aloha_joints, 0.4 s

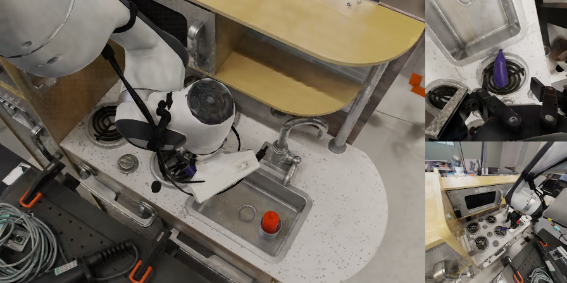R joints 13 44 -18 -120 65 152 -129, 535 -44 98, 7 22 -97, -93 37 1, 70. Camera 232 -315 913, 40 28 -87, 57 -82 0
[0.229, 0.764, -0.307, -2.092, 1.143, 2.652, -2.245, 0.80]

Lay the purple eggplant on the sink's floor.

[0.205, 0.781, -0.292, -2.063, 1.159, 2.638, -2.276, 0.80]
